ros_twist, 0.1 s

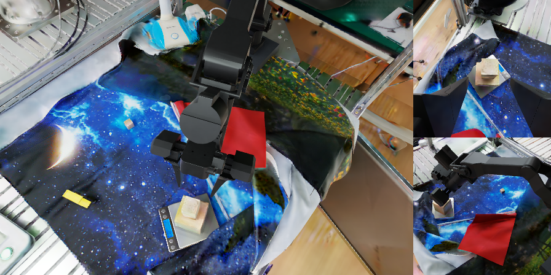R 523 191 161, 54 20 -82, 35 -94 0, 62. Camera 654 298 653, -40 -28 -87, -61 79 3

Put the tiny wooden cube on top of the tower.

twist: {linear: {x: 0.004, y: -0.011, z: -0.006}, angular: {x: 0.00, y: 0.00, z: 0.00}}
gripper: {position: 0.062}
